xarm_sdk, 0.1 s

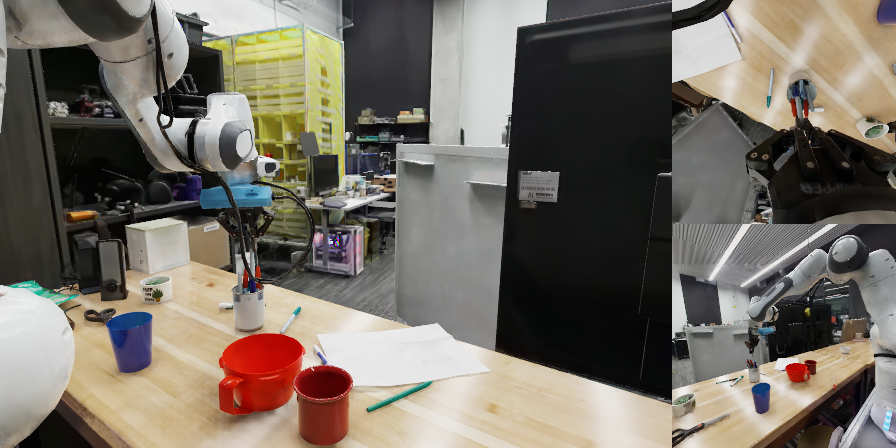R 632 277 196, 25 10 -96, -50 86 -4, 7. Camera -38 -386 442, 82 53 -21, 54 -84 -1
arm.set_servo_cartesian([631.5, 277.3, 195.8, -177.5, 15.1, -149.1])
arm.set_gripper_position(75)

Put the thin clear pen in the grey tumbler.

arm.set_servo_cartesian([624.3, 274.6, 156.7, -175.9, 15.5, -149.2])
arm.set_gripper_position(0)
